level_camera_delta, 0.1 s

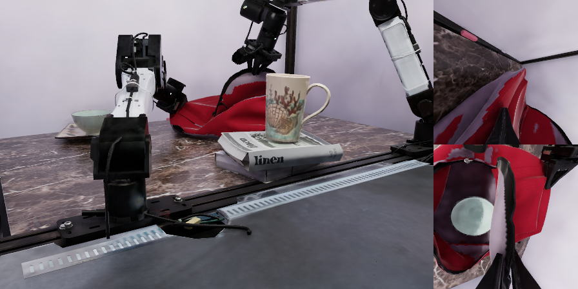R 110 87 1192, -32 90 31, -64 -44 63, 13. L -107 185 1275, 46 38 80, 45 -88 15, 0. Camera 269, 0 25 97, 100 1 0

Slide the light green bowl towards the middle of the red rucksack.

R501483493511501515497 L504507500499501501500
